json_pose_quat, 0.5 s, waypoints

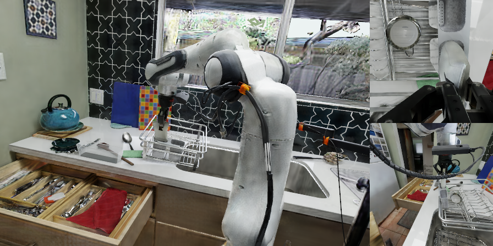R 559 -226 188, 10 -1 -100, -54 84 -6, 17. Camera -118 477 500, 59 -76 -28, -77 -63 10
{"arm": {"position": [0.559, -0.226, 0.188], "rotation": [0.045, -0.283, 0.958, -0.020], "gripper": 0.017}}

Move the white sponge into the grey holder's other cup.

{"arm": {"position": [0.561, -0.226, 0.175], "rotation": [0.044, -0.284, 0.958, -0.020], "gripper": 0.000}}
